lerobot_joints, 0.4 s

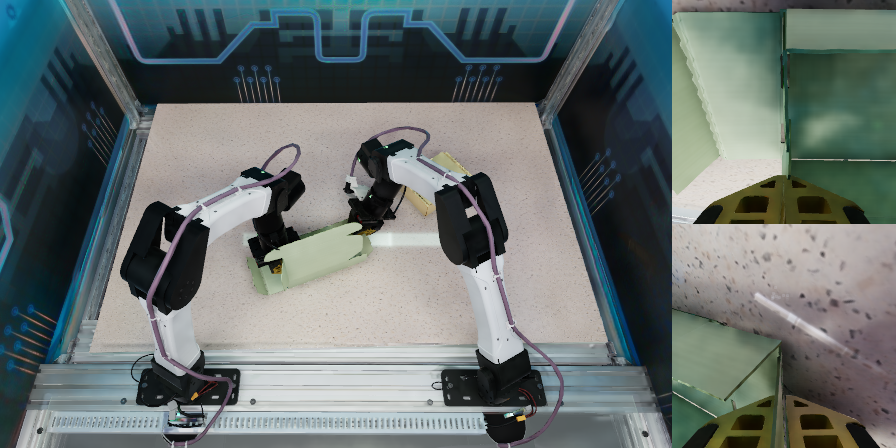R joints 27 134 105 -65 -28 3, 345 -38 17, -28 40 -87, 32 -82 -48, 1. L joints -29 107 74 -66 12 -51, 242 129 48, -24 -9 -97, 38 -92 0, 0. Camera -167 7 946, 50 0 -86, 0 -100 0
{"right_j1.pos": 27.0, "right_j2.pos": 133.8, "right_j3.pos": 104.6, "right_j4.pos": -65.1, "right_j5.pos": -28.1, "right_j6.pos": 3.4, "right_grip.pos": 1, "left_j1.pos": -29.3, "left_j2.pos": 107.3, "left_j3.pos": 74.1, "left_j4.pos": -65.9, "left_j5.pos": 11.9, "left_j6.pos": -50.8, "left_grip.pos": 0}

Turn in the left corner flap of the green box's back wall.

{"right_j1.pos": 27.0, "right_j2.pos": 133.8, "right_j3.pos": 104.6, "right_j4.pos": -65.1, "right_j5.pos": -28.1, "right_j6.pos": 3.4, "right_grip.pos": 0, "left_j1.pos": -26.5, "left_j2.pos": 102.1, "left_j3.pos": 73.4, "left_j4.pos": -66.7, "left_j5.pos": 13.0, "left_j6.pos": -46.6, "left_grip.pos": 48}
